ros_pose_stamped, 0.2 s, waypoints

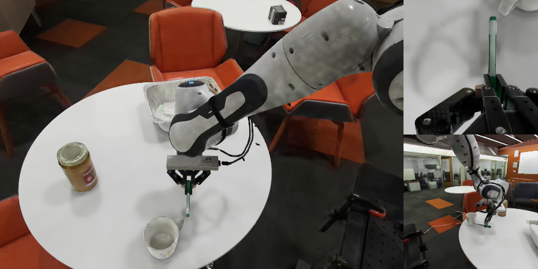R 633 71 62, -17 24 -95, 85 52 -2, 12. Camera 412 458 769, 31 -63 -71, -86 -51 7
pose: {position: {x: 0.6327, y: 0.0712, z: 0.0622}, orientation: {x: -0.486, y: -0.861, z: -0.065, w: 0.135}}
gripper: {position: 0.0116}

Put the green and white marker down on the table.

pose: {position: {x: 0.6489, y: 0.0784, z: 0.0264}, orientation: {x: -0.495, y: -0.854, z: -0.079, w: 0.138}}
gripper: {position: 0.0000}
